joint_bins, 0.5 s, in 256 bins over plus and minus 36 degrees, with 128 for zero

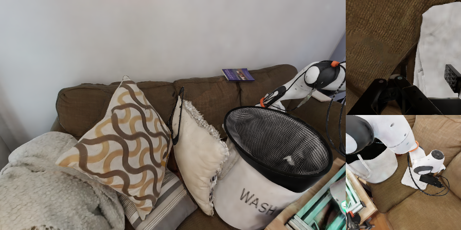R joints -32 77 1 -79 1 156 -58, 548 -338 59, 0 1 -100, -42 91 1, 58. Camera 77 738 857, 69 -46 -56, -52 -85 7

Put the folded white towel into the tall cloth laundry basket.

128 137 128 137 128 128 128 166
